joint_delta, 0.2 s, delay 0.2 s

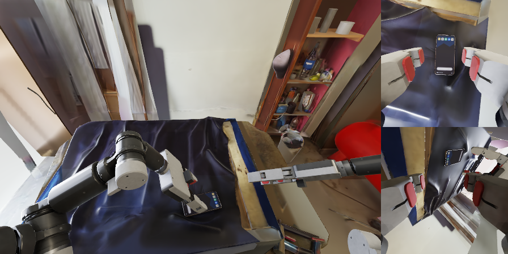R joints -68 77 -76 101 62 -108 2, 438 -279 380, 25 74 -62, -27 67 69, 106. L joints -123 -111 151 -83 -23 88 3, 405 -36 324, 13 -43 -89, -97 -24 -2, 106. Torso joints 412. Base. Camera 75 1 986, 75 -1 -66, -1 -100 1

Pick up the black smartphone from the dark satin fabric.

L500500500500500500500499 B509487493
